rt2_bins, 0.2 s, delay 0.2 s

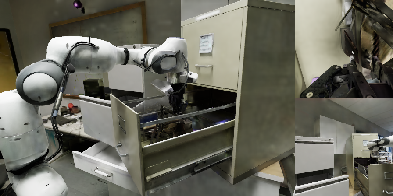R 525 -257 319, 18 7 -98, 56 81 16, 35. Camera -168 -551 589, 81 54 -24, 54 -84 -5

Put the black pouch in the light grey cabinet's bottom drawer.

0 128 126 124 127 129 126 153
